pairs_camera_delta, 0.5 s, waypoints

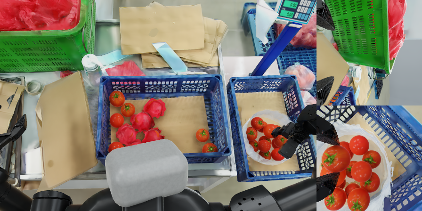R 561 161 1275, 2 33 94, -79 -58 22, 57. L -493 11 953, 33 -74 59, 94 31 -13, 92. Camera 1397, 1 -38 -92

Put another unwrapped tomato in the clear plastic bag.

R: position x=+5 y=+11 z=+30 rotation rx=+0.1 ry=+0.2 rz=+0.2 grip=-3
